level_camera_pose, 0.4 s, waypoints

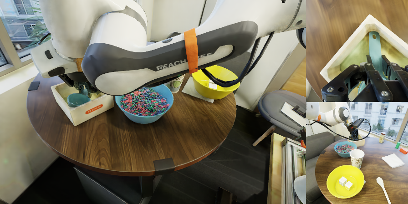R -180 350 413, -17 92 35, 97 22 -9, 23. Camera 391, 6 67 74, 100 -9 0
R455587353483592535597522491023

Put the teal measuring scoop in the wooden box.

R454590354481591536596524490000
